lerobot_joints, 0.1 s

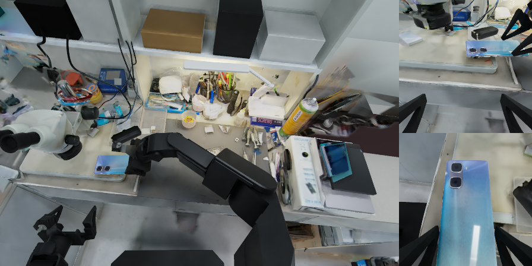R joints -56 10 73 -67 -51 38 43, 557 116 73, -1 66 -75, 100 3 1, 72. L joints -32 -6 7 126 10 -2 -27, 394 243 84, 93 -2 -37, -1 -100 2, 99. Torso joints 60. Base. Camera 270 -92 754, 52 -5 -85, 0 -100 6
{"right_j1.pos": -55.7, "right_j2.pos": 9.9, "right_j3.pos": 72.8, "right_j4.pos": -67.4, "right_j5.pos": -51.1, "right_j6.pos": 38.2, "right_j7.pos": 42.6, "right_grip.pos": 72, "left_j1.pos": -32.0, "left_j2.pos": -5.9, "left_j3.pos": 7.0, "left_j4.pos": 126.5, "left_j5.pos": 10.2, "left_j6.pos": -2.5, "left_j7.pos": -26.8, "left_grip.pos": 99, "t1.pos": 60.0, "forward.pos": 0.0, "left.pos": 0.0, "turn_left.pos": 0.0}

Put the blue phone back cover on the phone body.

{"right_j1.pos": -55.7, "right_j2.pos": 5.9, "right_j3.pos": 72.7, "right_j4.pos": -64.5, "right_j5.pos": -50.6, "right_j6.pos": 34.7, "right_j7.pos": 43.1, "right_grip.pos": 62, "left_j1.pos": -32.0, "left_j2.pos": -5.9, "left_j3.pos": 7.0, "left_j4.pos": 126.5, "left_j5.pos": 10.2, "left_j6.pos": -2.5, "left_j7.pos": -26.8, "left_grip.pos": 99, "t1.pos": 60.0, "forward.pos": 0.0, "left.pos": 0.0, "turn_left.pos": 0.0}
